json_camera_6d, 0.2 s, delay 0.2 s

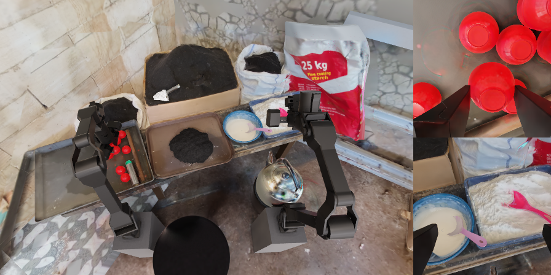R 303 -91 845, -4 -30 95, 100 -3 3, 86. L -425 49 1012, 0 55 84, 11 -83 54, 33. Camera 948, 0 -53 -85
{"right": {"position": [0.303, -0.091, 0.845], "rotation": [-0.023, -0.952, -0.305, 0.999, -0.033, 0.028], "gripper": 0.086}, "left": {"position": [-0.425, 0.049, 1.012], "rotation": [-0.994, -0.092, 0.064, 0.112, -0.832, 0.544], "gripper": 0.033}}

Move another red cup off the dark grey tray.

{"right": {"position": [0.303, -0.091, 0.844], "rotation": [-0.024, -0.952, -0.306, 0.999, -0.034, 0.028], "gripper": 0.086}, "left": {"position": [-0.425, 0.042, 1.008], "rotation": [-0.993, -0.094, 0.065, 0.114, -0.832, 0.543], "gripper": 0.031}}
